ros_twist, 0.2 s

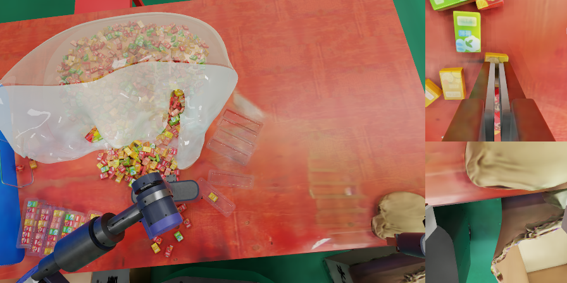R 415 -468 107, 2 0 -100, 2 -100 0, 90. L 490 121 23, 0 0 -100, 15 -99 0, 3. Camera 416 -41 853, 29 8 -95, 6 -100 -7

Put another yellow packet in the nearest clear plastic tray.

right_twist: {linear: {x: 0.000, y: 0.000, z: 0.000}, angular: {x: 0.00, y: 0.00, z: 0.00}}
right_gripper: {position: 0.090}
left_twist: {linear: {x: 0.007, y: -0.005, z: 0.015}, angular: {x: 0.00, y: 0.00, z: 0.00}}
left_gripper: {position: 0.003}
